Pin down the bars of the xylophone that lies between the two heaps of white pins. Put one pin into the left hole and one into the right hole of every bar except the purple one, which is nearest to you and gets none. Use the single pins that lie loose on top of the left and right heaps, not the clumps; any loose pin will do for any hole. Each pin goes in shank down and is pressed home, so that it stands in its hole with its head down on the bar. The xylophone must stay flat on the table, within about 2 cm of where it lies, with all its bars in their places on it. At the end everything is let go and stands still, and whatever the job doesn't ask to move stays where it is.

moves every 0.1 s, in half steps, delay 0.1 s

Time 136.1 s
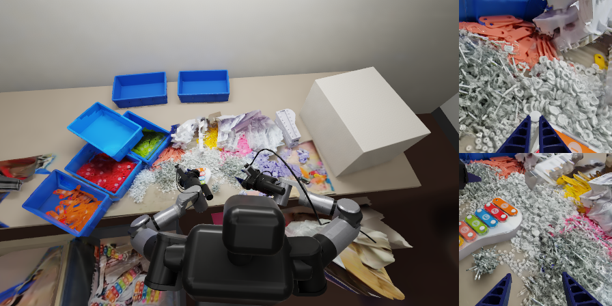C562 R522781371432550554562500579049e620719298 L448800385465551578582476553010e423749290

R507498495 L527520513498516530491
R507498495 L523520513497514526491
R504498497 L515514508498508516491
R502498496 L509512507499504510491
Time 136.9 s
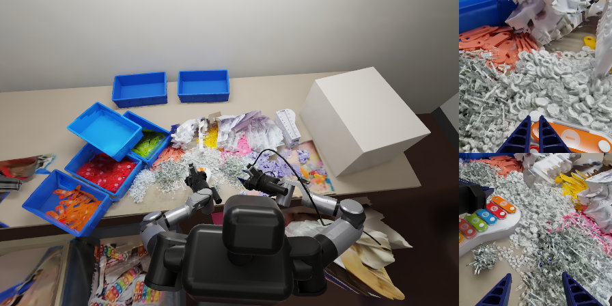C562 R524781370432550554562500579049e621717297 L454807388463543582591499542010e431752294

R502500496 L504510502
R502500496 L504512502
R504500497 L502512502
R502500496 L502506502
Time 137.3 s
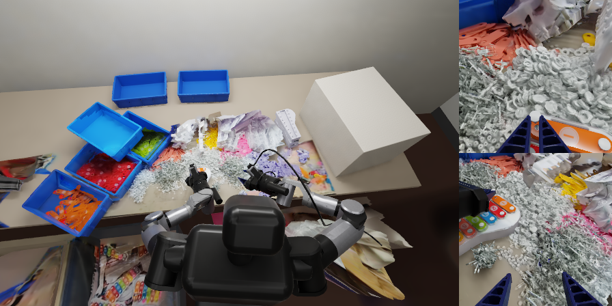C562 R525781370432550554562500579049e622717297 L455809389463543582591499542010e433753294

R498500496
R498500496
hold
hold
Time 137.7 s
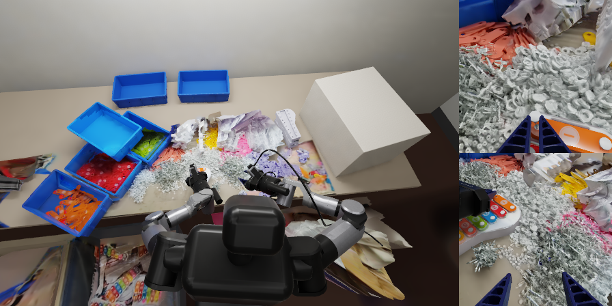C562 R525781369432550553562500579049e622717297 L455809389463543582591499542010e433753294

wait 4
L500502498
L500504498
L502506496
L504506497
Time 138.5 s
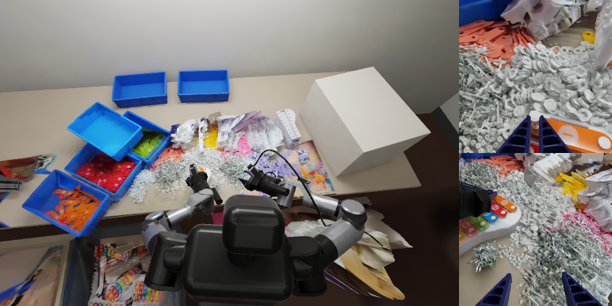C562 R525781369432550553561500579049e622717296 L455810389463543582591499542010e433753294

L504508497
L500510500
L500512500
L500510500
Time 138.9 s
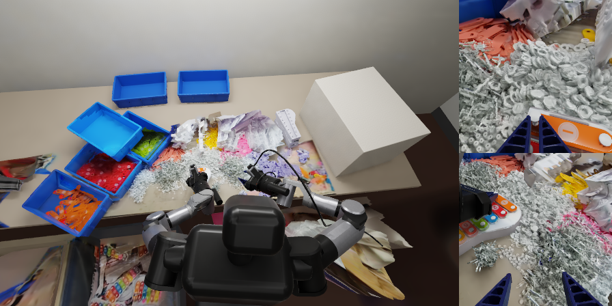C562 R525781369432550553561500579049e622717296 L455811389463543582591499542010e434753294

L502510500
L502508500
L502504500
hold
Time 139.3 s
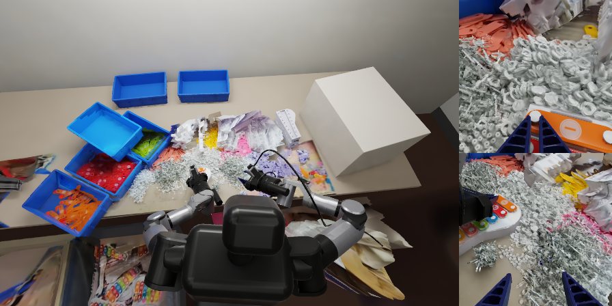C562 R525781369432550553561500579049e622717296 L455813389463544582591499542010e435754294

hold
hold
L502500500500502502514
L500500500500502502506
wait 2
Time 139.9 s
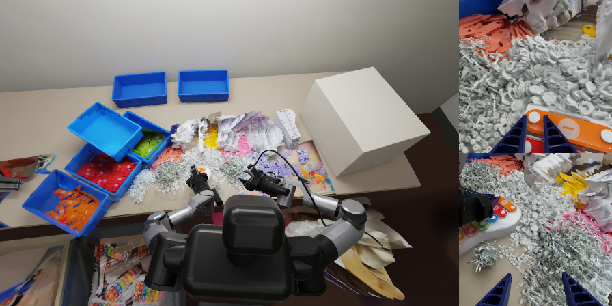C562 R525781369432550553561500579049e622717296 L456813389463543582591499541017e435754294

hold
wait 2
L500490502
L502478504
L502482504502498498491
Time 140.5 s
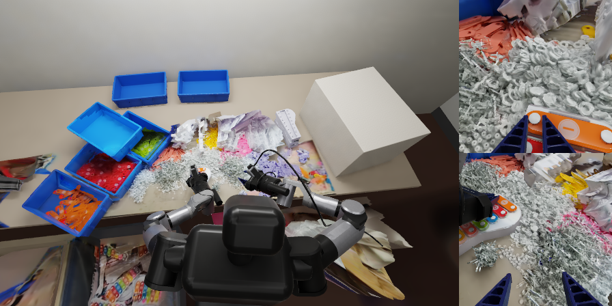C562 R525781369432550553561500579049e622717296 L456812389463543582591500540015e434753294

L502492502502498498491
hold
hold
hold
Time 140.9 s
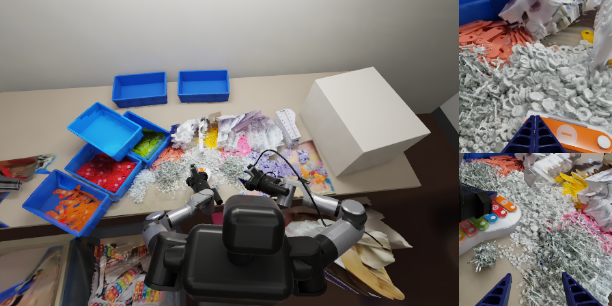C562 R525781369432550553561500579049e622717296 L456810389463543582591500541003e434753295

hold
L500508500
L500518500
L500514500
L500506500
L498490496498502500500
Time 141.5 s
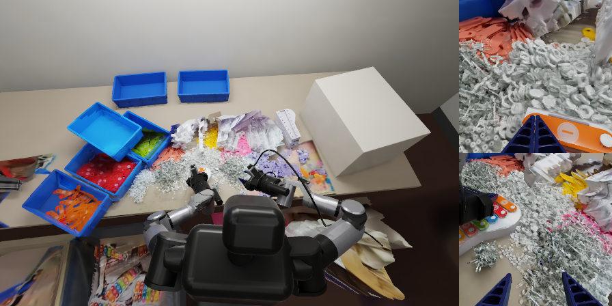C562 R525781369432550553561500579049e622717296 L455812389463543582591499541003e434753294

L497474490498504500500
L490460479492514501540
L489458471486524500540
L490456467486528500532
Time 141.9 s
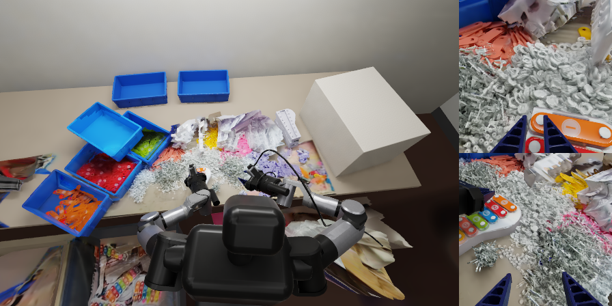C562 R525781369432550553561500579049e622717296 L454807386469547583594502534027e426750293

L494458463484532498513
L491460461486532498500
L487458460488532501500e421426470
L487462454486534500500
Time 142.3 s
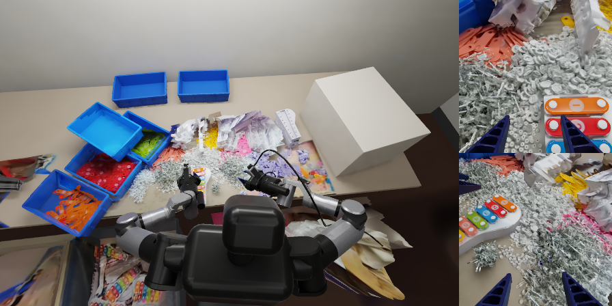C562 R525781369432550553561500579049e622717296 L452799378488556582599505512049e408736288

L485460454488534499500
L487464454490534499500
L487466454490534501500
L485470458490534501500
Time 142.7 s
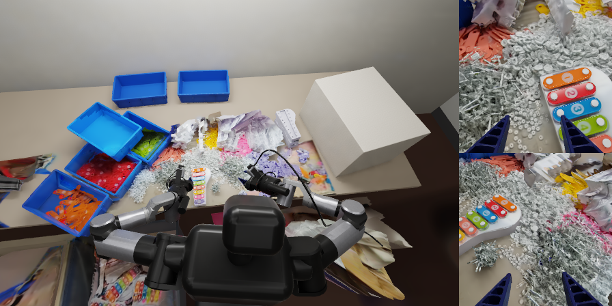C562 R525781369432550553561500579049e622717296 L449791369508563577599504486049e395716283

L486472462492532499500
L488480468494528499500
L489484471494524499500
L487486476496522500500
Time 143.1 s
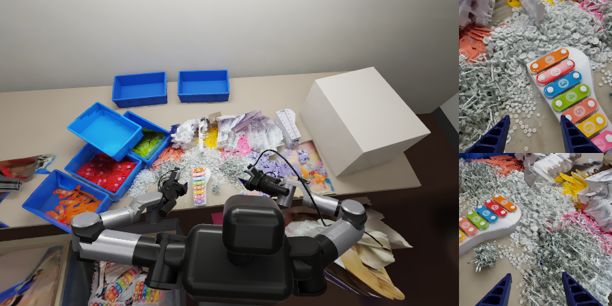C562 R525781369432550553561500579049e622717296 L447786361526567569593501464049e391696279

L488488482498520500500
L490492485498514502500
L492494487498510500500
L493494489498508500500
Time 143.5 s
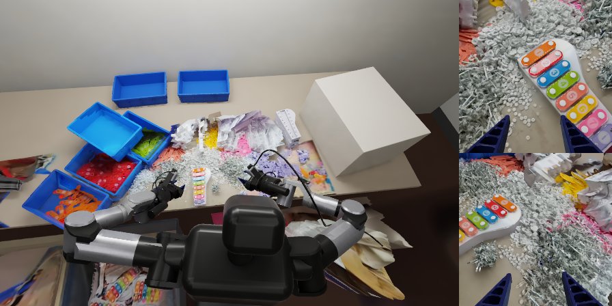C562 R525781369432550553561500579049e622717296 L446783357535568564588500452049e391686278

L491496491498506502500
L497498496
hold
hold
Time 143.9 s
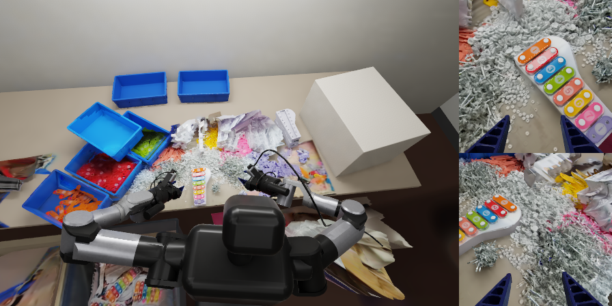C562 R525781369432550553561500579049e622717296 L445782356537569562586500449049e391684277

hold
hold
hold
hold
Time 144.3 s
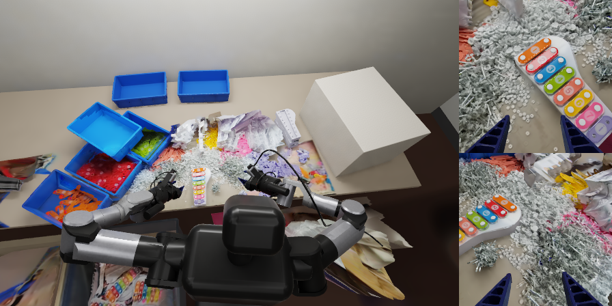C562 R525781369432550553561500579049e622717296 L445782356537569562586500449049e391684277

hold
hold
hold
hold
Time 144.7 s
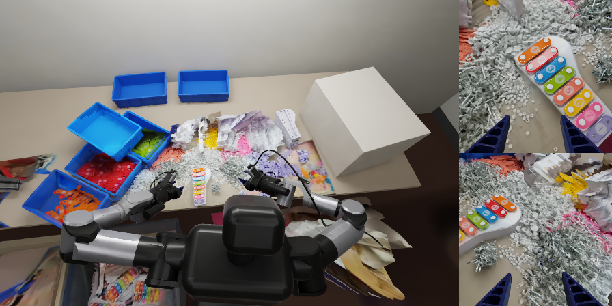C562 R525781369432550553561500579049e622717296 L445782356537569562586500449049e391684277

hold
hold
hold
hold
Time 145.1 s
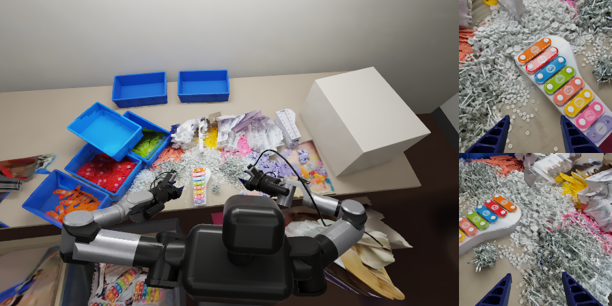C562 R525781369432550553561500579049e622717296 L445782356537569562586500449049e391684277

done
